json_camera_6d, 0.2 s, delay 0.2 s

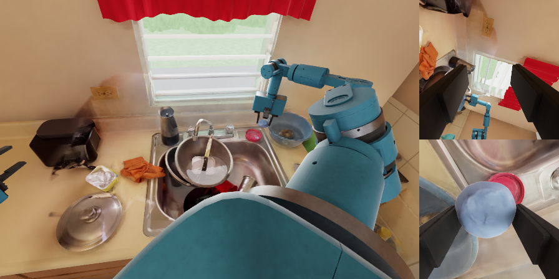R 278 -92 1025, -3 71 70, -95 -23 20, 54. L -514 47 518, 20 -56 81, -19 -83 -53, 45. Base. Head -50 45. Camera 765, 3 -71 -71
{"right": {"position": [0.278, -0.092, 1.025], "rotation": [-0.307, 0.662, -0.683, -0.951, -0.234, 0.200], "gripper": 0.054}, "left": {"position": [-0.514, 0.047, 0.518], "rotation": [-0.962, 0.048, 0.269, -0.188, -0.830, -0.525], "gripper": 0.045}, "base": [0.000, 0.000, 0.000], "head": [-0.870, 0.785]}

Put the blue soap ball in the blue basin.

{"right": {"position": [0.383, -0.070, 1.013], "rotation": [-0.338, 0.653, -0.678, -0.940, -0.265, 0.213], "gripper": 0.051}, "left": {"position": [-0.515, 0.047, 0.518], "rotation": [-0.962, 0.047, 0.270, -0.188, -0.829, -0.526], "gripper": 0.045}, "base": [0.000, 0.000, -0.002], "head": [-0.869, 0.786]}
